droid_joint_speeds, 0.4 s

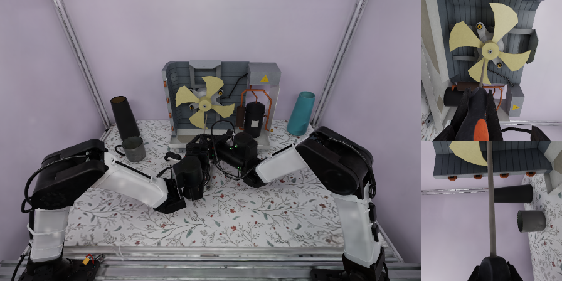R joints 45 120 62 58 -6 92, 392 21 189, 62 78 1, -2 2 -100, 24. L joints -65 119 63 59 -63 -90, 338 21 206, 100 -4 4, -4 5 100, 71. Camera -176 -38 661, 77 4 -64, 4 -100 -1

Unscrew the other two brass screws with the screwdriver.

[0.00, 0.00, 0.00, 0.00, 0.00, 0.00, 1.00, 0.05, 0.04, 0.06, -0.01, 0.07, 0.00, 0.22]
